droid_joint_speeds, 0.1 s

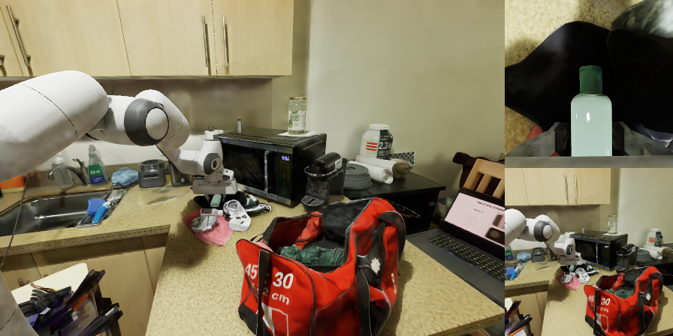R joints 27 66 4 -68 -3 134 29, 646 369 43, 0 1 -100, 73 -68 -1, 46. Camera 162 -434 515, 63 71 -33, 74 -67 -3

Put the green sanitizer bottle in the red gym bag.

[0.03, 0.01, -0.03, 0.04, -0.02, -0.04, 0.03, 0.47]
